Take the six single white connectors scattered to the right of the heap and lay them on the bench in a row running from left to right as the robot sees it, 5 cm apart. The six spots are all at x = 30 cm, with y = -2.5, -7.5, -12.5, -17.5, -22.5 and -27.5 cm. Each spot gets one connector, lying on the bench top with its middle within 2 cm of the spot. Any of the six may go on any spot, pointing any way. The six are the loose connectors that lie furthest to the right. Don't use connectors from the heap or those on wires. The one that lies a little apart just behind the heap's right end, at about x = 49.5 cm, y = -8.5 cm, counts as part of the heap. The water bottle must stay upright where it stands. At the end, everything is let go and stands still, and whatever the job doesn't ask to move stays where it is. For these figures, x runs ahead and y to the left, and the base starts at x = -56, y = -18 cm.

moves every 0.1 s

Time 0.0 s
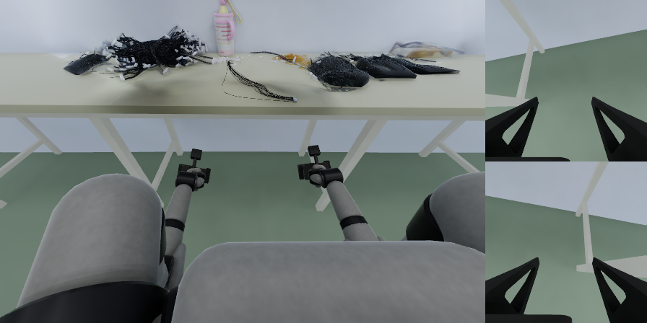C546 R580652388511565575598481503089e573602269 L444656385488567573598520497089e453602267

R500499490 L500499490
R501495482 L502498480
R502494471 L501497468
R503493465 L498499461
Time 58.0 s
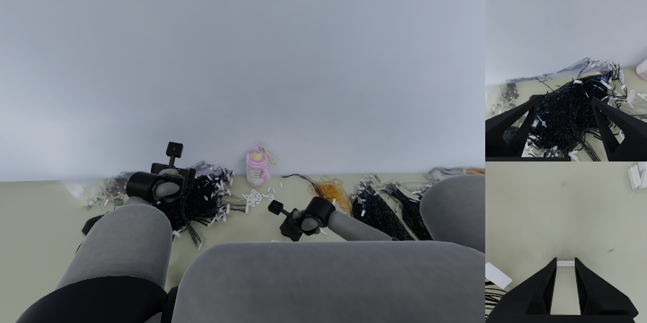C546 R545670317481597514562501579029e605591257 L444623351487566574598521498089e438601238

R498497503501500501514
R498496502501500501514
R497495502501500501509
R497495503
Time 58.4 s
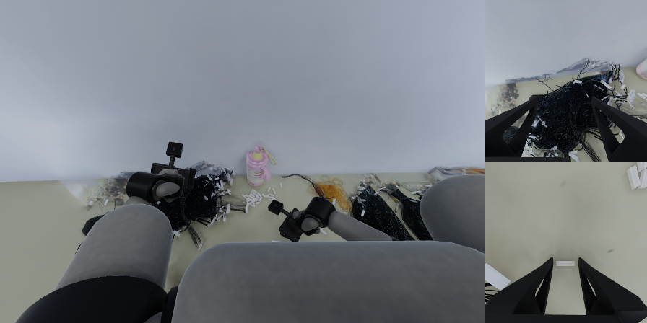C546 R545670317481597514562500579042e605591257 L444623351487566574598521498089e438601238

R497496503
R498496502
R498497501
R498497501
R499498501
R499498501
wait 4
R500492500
R500486500
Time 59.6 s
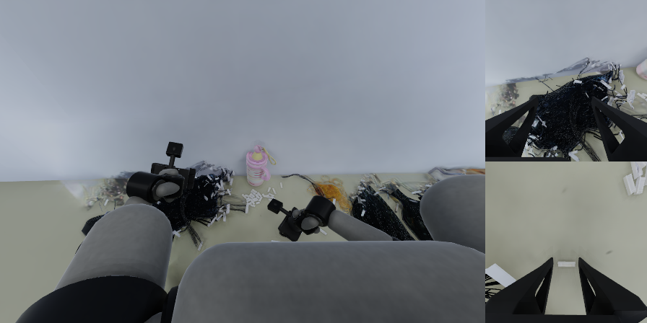C546 R543668317480597515562501579042e605591257 L444623351487566574598521498089e438601238

R501475504500502500495
R504470508500503499495
R504469524501508501492e497500510
R505474535501513502492e488507514
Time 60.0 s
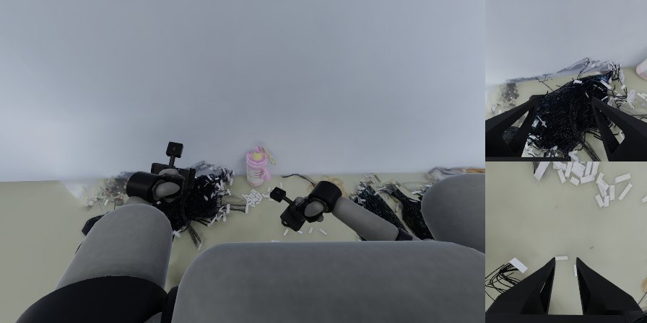C546 R545656324480596518568501573032e604591259 L444623351487566574598521498089e438601238

R506482542503514501492
R503492536502513502495
R501497528500511502500
R503500529500512501500
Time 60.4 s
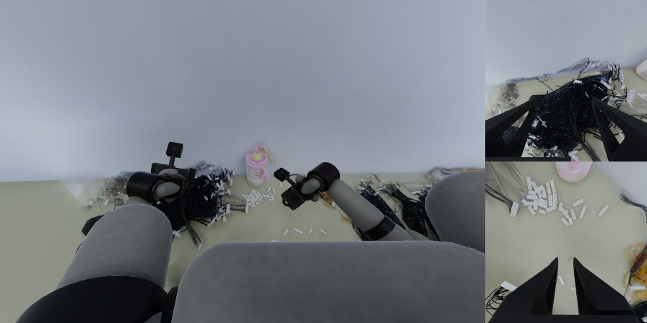C546 R547652340482595525580500559025e596596264 L444623351487566574598521498089e438601238

R502501532501514502500
R503500533502513502500
R502503531502512501500
R505506535502514500500
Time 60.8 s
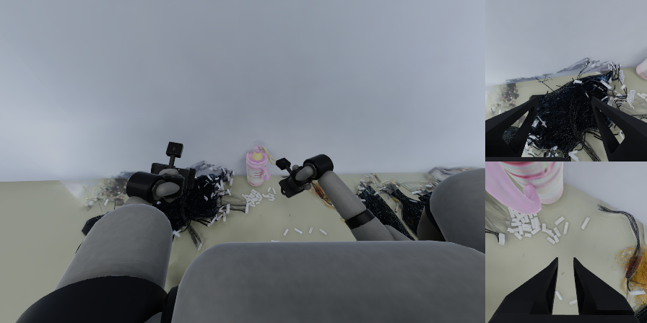C546 R548653353485594530590501543025e586601269 L444623351487566574598521498089e438601238

R504506533502513500500
R502508532502513501500
R503511531503513501500
R504513527502511500500
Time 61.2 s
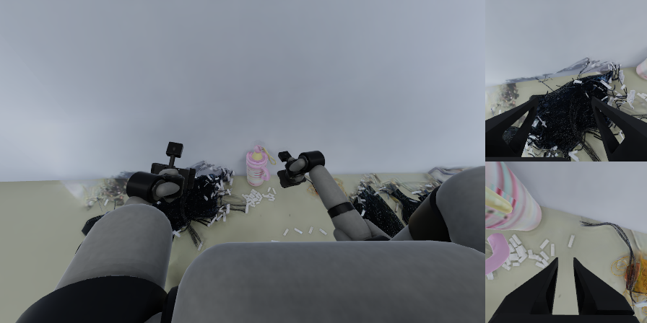C546 R549656365489593536596501527025e576602274 L444623351487566574598521498089e438601238

R501508516501506500500
R501508512501507499500e476503504
R503512511501509499500e471505501
R496515506500508502500
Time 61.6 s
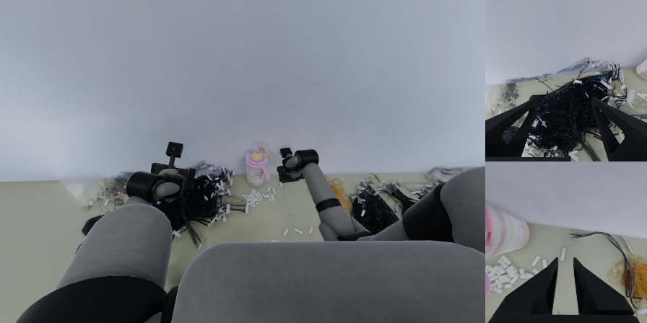C546 R550659373495591541599499515025e567603278 L444623351487566574598521498089e438601238

R495516500499506502500
R500510500500503500500
R501508500500503499500
R501510499500504499500e482502498
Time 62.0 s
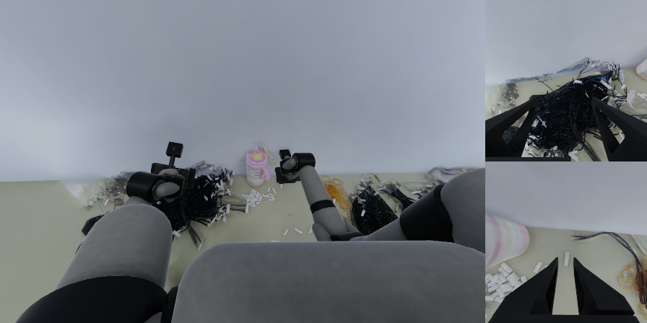C546 R550662374497591542600499509025e562604278 L444623351487566574598521498089e438601238

R501512497499505499500e479503497
R496512497499504501500
R496509498
R500508497
